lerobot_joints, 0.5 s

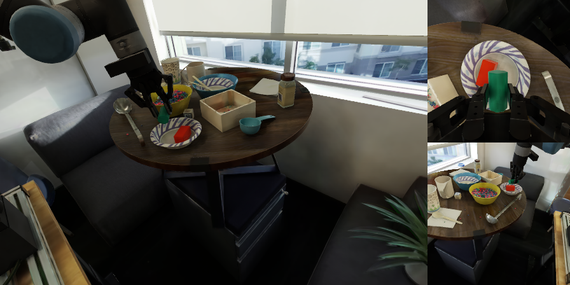R joints -205 -83 126 -143 -97 106, 477 -107 103, 10 -18 -98, -73 65 -19, 28. Camera 220 -591 361, 53 60 -60, 68 -72 -11
{"j1.pos": -204.9, "j2.pos": -82.7, "j3.pos": 126.1, "j4.pos": -143.0, "j5.pos": -97.1, "j6.pos": 106.4, "grip.pos": 33}

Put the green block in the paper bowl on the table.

{"j1.pos": -204.8, "j2.pos": -75.7, "j3.pos": 129.7, "j4.pos": -154.7, "j5.pos": -97.3, "j6.pos": 107.0, "grip.pos": 17}
